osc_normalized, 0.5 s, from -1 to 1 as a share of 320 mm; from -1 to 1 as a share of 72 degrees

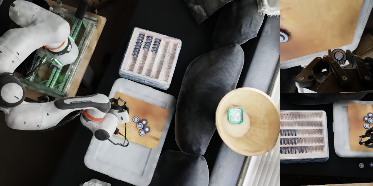R 368 -128 -124, -3 63 -77, -95 22 22, 42. Camera 553 -318 1200, -7 20 -98, 94 34 0

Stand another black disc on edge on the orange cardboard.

[-0.036, 0.015, -0.070, 0.011, -0.080, 0.122, 0.96]
